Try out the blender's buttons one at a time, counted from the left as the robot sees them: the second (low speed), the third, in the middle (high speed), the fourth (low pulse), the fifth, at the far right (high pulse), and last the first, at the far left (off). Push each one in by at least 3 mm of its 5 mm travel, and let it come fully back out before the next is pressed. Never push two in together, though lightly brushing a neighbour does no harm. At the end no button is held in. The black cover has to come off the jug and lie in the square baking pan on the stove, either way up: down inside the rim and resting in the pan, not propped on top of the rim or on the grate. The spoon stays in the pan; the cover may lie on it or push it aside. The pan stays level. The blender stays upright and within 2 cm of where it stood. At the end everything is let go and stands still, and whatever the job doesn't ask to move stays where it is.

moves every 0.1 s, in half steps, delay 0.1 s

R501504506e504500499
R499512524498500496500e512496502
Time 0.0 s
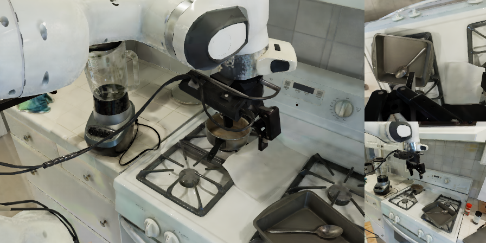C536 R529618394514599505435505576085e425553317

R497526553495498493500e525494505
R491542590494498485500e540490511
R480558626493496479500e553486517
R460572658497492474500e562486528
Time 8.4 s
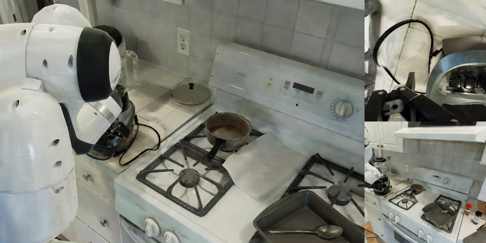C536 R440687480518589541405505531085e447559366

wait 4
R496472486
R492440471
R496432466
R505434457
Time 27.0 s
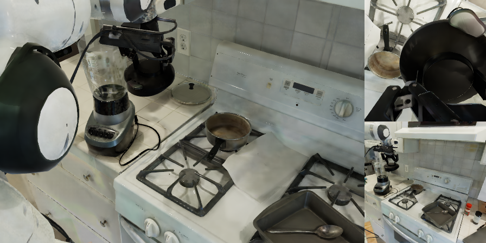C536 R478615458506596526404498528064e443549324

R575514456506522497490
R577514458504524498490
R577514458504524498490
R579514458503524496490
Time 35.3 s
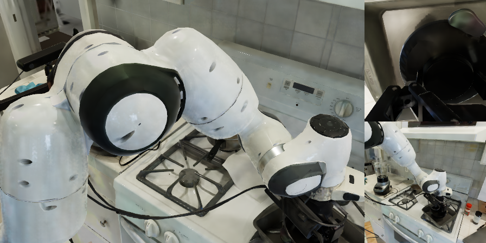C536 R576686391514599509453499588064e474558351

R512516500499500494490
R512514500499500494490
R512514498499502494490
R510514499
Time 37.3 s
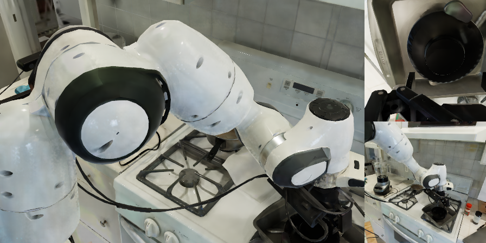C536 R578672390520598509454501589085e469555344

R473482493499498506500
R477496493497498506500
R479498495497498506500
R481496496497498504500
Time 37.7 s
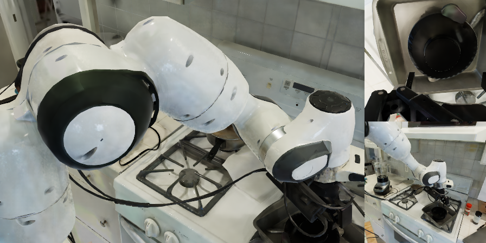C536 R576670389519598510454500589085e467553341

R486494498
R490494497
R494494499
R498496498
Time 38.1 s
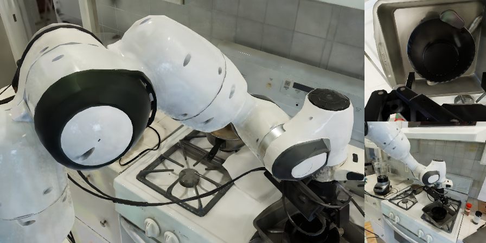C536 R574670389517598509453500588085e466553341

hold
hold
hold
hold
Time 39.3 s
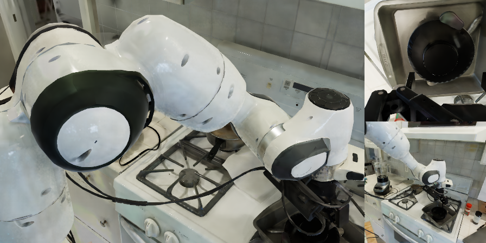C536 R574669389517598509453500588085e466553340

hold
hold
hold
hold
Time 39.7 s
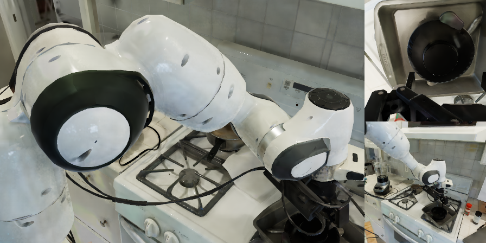C536 R574669389517598509453500588085e466553340

done
